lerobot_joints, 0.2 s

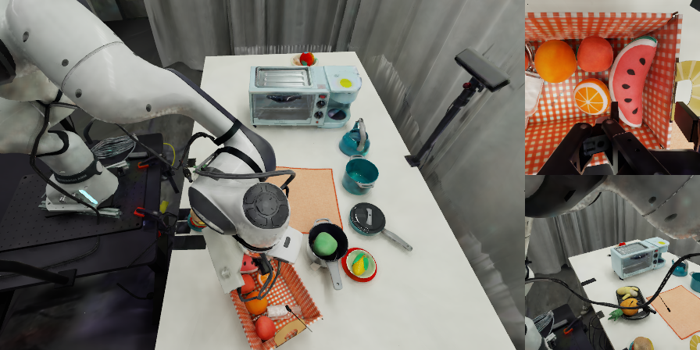R joints -37 30 -2 -103 10 123 -59, 485 -367 137, -6 20 -98, -23 95 21, 60. Camera 463 -626 793, 12 60 -79, 98 -20 -1
{"j1.pos": -37.3, "j2.pos": 30.2, "j3.pos": -2.4, "j4.pos": -102.7, "j5.pos": 10.0, "j6.pos": 123.3, "j7.pos": -59.4, "grip.pos": 67}

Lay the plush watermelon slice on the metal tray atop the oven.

{"j1.pos": -37.2, "j2.pos": 29.1, "j3.pos": -2.7, "j4.pos": -104.2, "j5.pos": 10.6, "j6.pos": 123.7, "j7.pos": -60.0, "grip.pos": 67}
